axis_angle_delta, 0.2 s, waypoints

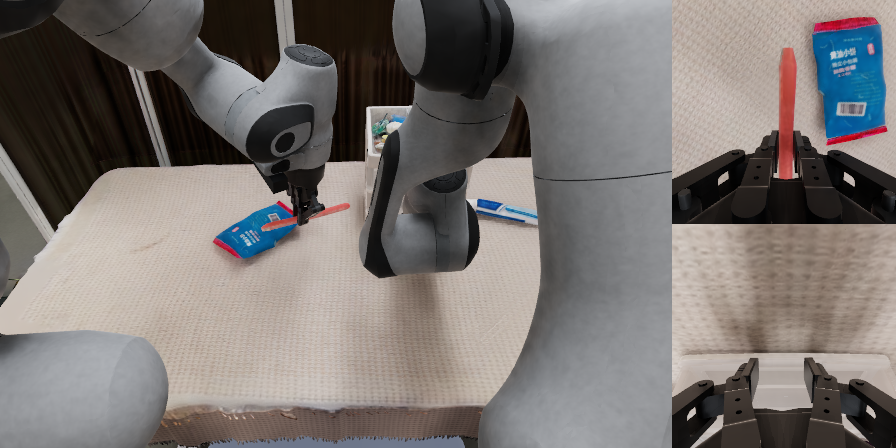R 553 -167 33, 55 -2 -84, 1 100 -2, 40. L 482 73 139, 14 14 -98, 83 53 19, 13. Camera -153 -36 675, 75 5 -66, 4 -100 -3

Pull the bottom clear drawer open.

right position: 0.6 0.3 -0.8; rotation: 0.68 0.07 0.72 1.4; gripper: 4.0
left rotation: 0.05 -0.20 0.98 0.1; gripper: 0.0
